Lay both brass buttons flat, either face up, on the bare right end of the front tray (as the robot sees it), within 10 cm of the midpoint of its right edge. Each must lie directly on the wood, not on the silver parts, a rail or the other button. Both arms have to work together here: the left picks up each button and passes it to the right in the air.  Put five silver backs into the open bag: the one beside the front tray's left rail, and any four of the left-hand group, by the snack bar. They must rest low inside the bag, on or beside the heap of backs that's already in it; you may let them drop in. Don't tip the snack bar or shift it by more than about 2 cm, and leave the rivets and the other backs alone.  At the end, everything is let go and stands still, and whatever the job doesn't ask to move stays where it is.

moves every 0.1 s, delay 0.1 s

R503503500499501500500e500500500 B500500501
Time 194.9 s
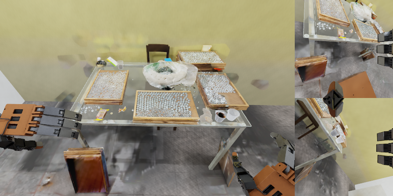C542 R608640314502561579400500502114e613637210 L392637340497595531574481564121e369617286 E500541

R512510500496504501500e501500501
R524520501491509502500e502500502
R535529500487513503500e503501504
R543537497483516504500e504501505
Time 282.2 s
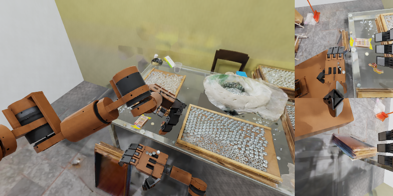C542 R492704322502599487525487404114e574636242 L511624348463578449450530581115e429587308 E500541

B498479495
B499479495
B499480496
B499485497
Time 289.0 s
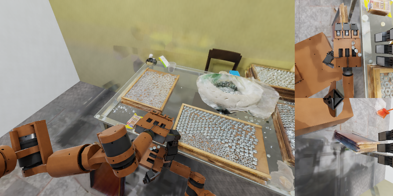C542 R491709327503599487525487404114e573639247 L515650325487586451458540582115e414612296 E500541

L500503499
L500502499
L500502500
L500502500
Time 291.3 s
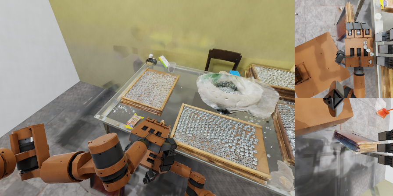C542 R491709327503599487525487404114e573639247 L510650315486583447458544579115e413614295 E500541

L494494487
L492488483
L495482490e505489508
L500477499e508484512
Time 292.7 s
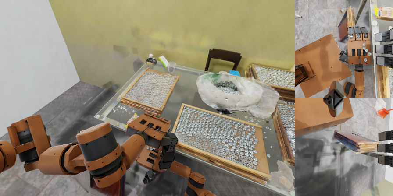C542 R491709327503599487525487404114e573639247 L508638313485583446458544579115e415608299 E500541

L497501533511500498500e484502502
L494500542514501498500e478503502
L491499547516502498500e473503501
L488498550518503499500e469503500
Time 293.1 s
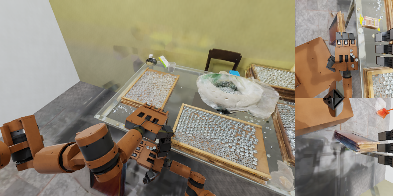C542 R491709327503599487525487404114e573639247 L507638328487591461460531586115e407609300 E500541

L485498550520505501500e466502499
L481497548522507503500e463501498
L478498543522509505500e460500497
L477500537522511507500e460498495
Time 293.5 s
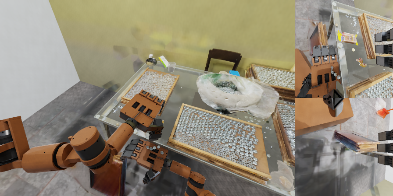C542 R491709327503599487525487404114e573639247 L499637350482598496469499595115e391610299 E500541

L476504529521512510500e460497493
L474508522519514513500e461496492
L474513515517515514500e461495490
L473518508516514515500e464493490
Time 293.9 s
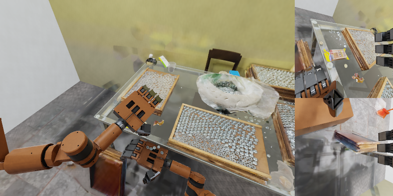C542 R491709327503599487525487404114e573639247 L490639359470592524488471595115e377609296 E500541

L472522502513514517500e467493489
L472525499511514517500e469492489
L473526497508513515500e473492489
L474524495506511515500e477493490
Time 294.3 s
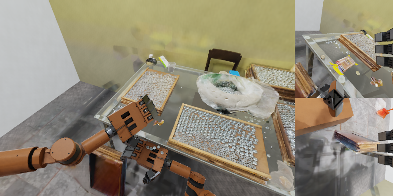C542 R491709327503599487525487404114e573639247 L479649360458577547516455588115e363606292 E500541

L478521494505508512500e483494492
L483517495503506509500e488495494
L490509498502504506500e493497496
L496503499e497499499
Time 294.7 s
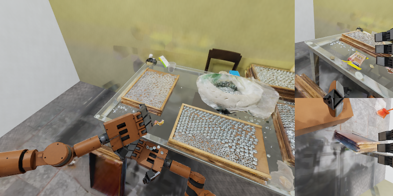C542 R491709327503599487525487404114e573639247 L471657357452567557534454582115e357604289 E500541

hold
hold
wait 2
L500500501
L501501502
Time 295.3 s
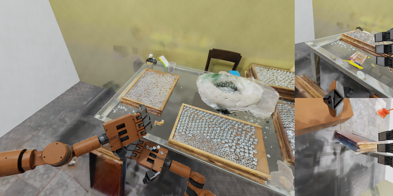C542 R491709327503599487525487404114e573639247 L470657357452566557535454582115e356604288 E500541

L501501502
L501501501
L501501501
L501501502
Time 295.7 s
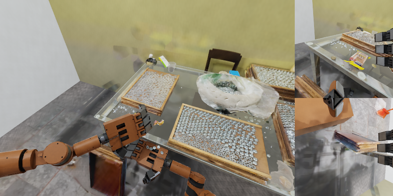C542 R491709327503599487525487404114e573639247 L470658358451566557535454582115e356604288 E500541

L500502502
L501502502
L501501502
L501501502
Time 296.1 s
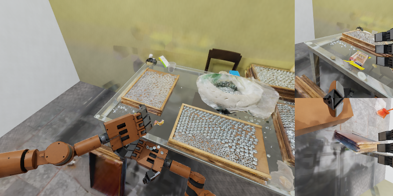C542 R491709327503599487525487404114e573639247 L471659359451566557535454582115e357605288 E500541

L501501502
L501501502500501499500
L501501502
L500502501e501501499
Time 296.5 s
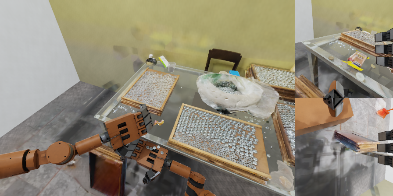C542 R491709327503599487525487404114e573639247 L472659360453567558535454582115e357607287 E500541

L500502501e501499502
L501501502
L501501501
L500502501
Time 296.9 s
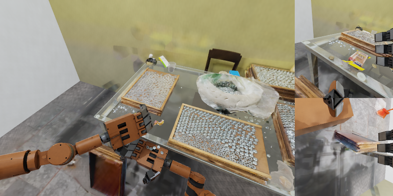C542 R491709327503599487525487404114e573639247 L471660360453566558535454581115e358608286 E500541

L500502500
L500502500
hold
L500502500
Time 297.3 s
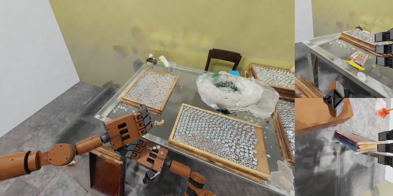C542 R491709327503599487525487404114e573639247 L471660361453566558535454582115e358609286 E500541

L500503500
L500503500
hold
L500502500
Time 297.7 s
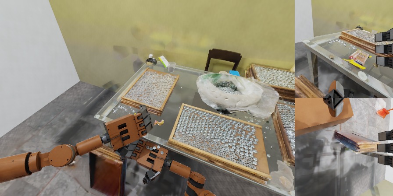C542 R491709327503599487525487404114e573639247 L471661361453566558535454582115e358610285 E500541

L500502500
L500502500
L500502500
L500503499
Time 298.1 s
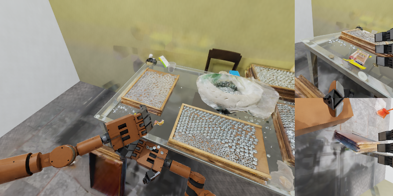C542 R491709327503599487525487404114e573639247 L471662361453566558535453581115e359611284 E500541

L500503499
L500500500
L500500500
L500500500
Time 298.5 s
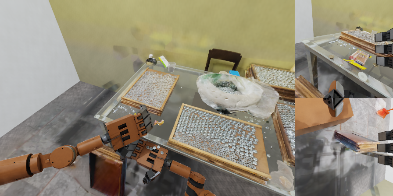C542 R491709327503599487525487404114e573639247 L472662361453566559535453581115e359612283 E500541

hold
hold
hold
hold
